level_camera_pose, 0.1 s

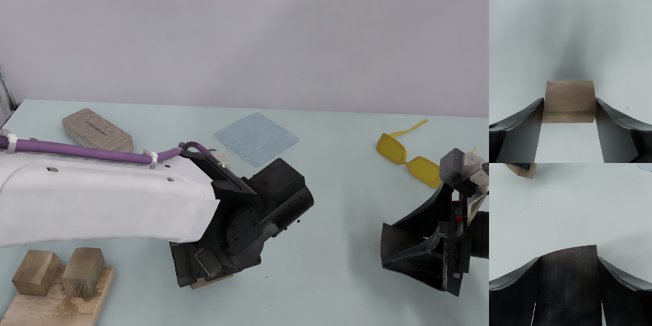R 214 468 361, -89 27 37, 39 1 92, 61. L -45 504 357, -26 74 61, 93 3 36, 56. Camera 565, 1 67 75, 100 -1 0
R554617340411527537539501592061 L489626339474574561593503536056

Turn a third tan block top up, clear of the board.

R554617340411527537539501592043 L495620339480556580597498526015
